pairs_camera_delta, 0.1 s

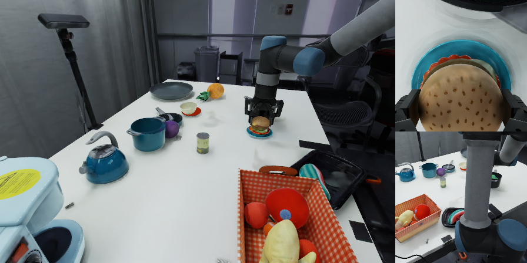R 244 -37 808, 1 86 50, 98 8 -16, 63. Camera 425, 0 -86 -50

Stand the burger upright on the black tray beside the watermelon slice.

position x=+0 y=-25 z=-15 rotation rx=+0.1 ry=+0.0 rz=+0.0 grip=-40
